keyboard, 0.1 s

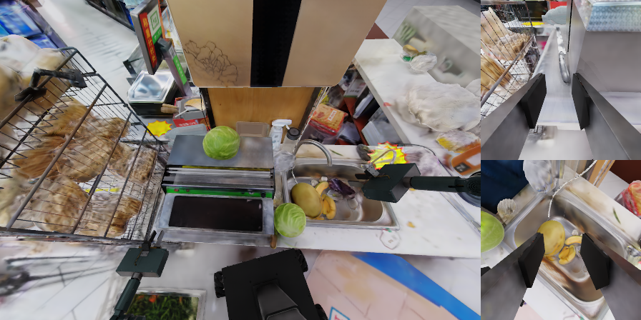R 440 588 250, -31 85 42, 80 -1 60, 40. L -386 763 74, 2 43 90, 100 0 -2, 28. Base. Camera 806, -2 86 51, 100 3 0

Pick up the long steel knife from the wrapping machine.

R> x1 L> a9 f1 w9 e1 j1
